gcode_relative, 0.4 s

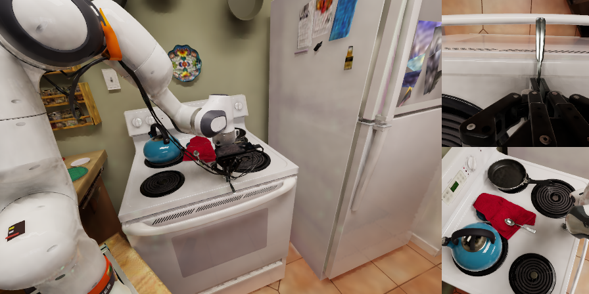R 517 -27 17, -1 -2 -100, -84 54 0, 7. Camera 39 -435 462, 67 60 -43, 64 -77 -9

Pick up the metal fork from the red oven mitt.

G91 G1 X0.0 Y0.0 Z0.0 A0.0 B0.0 C0.0 S37.0
